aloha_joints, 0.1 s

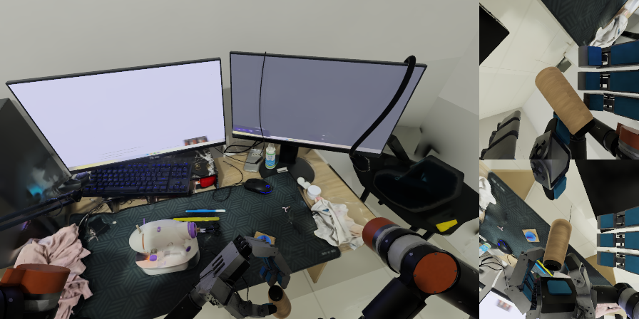R joints 133 -89 31 99 -100 81 -96, 242 -128 149, 79 13 -60, 28 -95 15, 73, tips -99 -54 143, -121 -142 145, -93 -159 142, -67 -177 139. L joints -115 -98 10 67 106 -57 1, 311 -73 173, -37 -75 -55, 89 -45 1, 24, tips -99 65 136, -97 113 134, -62 112 121, -34 124 113. Torso joints 525. Base. Camera 128 1 743, 75 1 -66, 0 -100 -1
[-2.004, -1.714, 0.174, 1.162, 1.843, -0.999, 0.011, 0.16, -0.099, 0.065, 0.136, -0.097, 0.113, 0.134, -0.062, 0.112, 0.121, -0.034, 0.124, 0.113, 2.316, -1.559, 0.533, 1.737, -1.739, 1.419, -1.679, 0.51, -0.099, -0.054, 0.143, -0.121, -0.142, 0.145, -0.093, -0.159, 0.142, -0.067, -0.177, 0.139, 0.525, 0.000, 0.000, 0.000]

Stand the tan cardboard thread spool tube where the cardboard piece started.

[-2.017, -1.728, 0.176, 1.131, 1.849, -0.992, -0.024, 0.16, -0.100, 0.065, 0.136, -0.098, 0.113, 0.134, -0.062, 0.112, 0.121, -0.035, 0.125, 0.114, 2.316, -1.559, 0.533, 1.737, -1.739, 1.419, -1.679, 0.52, -0.100, -0.054, 0.142, -0.121, -0.142, 0.145, -0.093, -0.159, 0.142, -0.067, -0.176, 0.139, 0.525, 0.000, 0.000, 0.000]
